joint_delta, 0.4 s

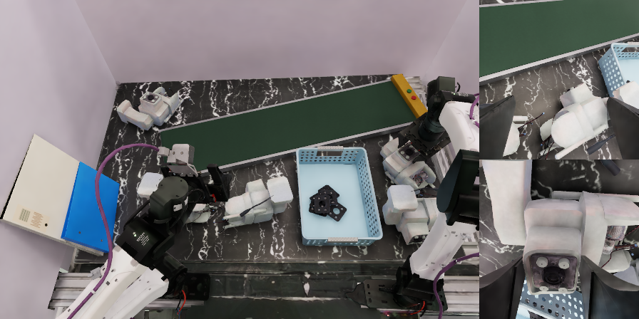R joints -10 109 91 -59 6 44, 385 -368 102, 20 -16 -97, -81 -59 -8, 53. L joints -34 30 37 -25 -17 -24, 223 195 231, 92 -27 -28, -18 -93 31, 92. Camera -182 65 968, 52 7 -85, 5 -100 -5

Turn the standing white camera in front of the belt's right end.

R500502498506498496525
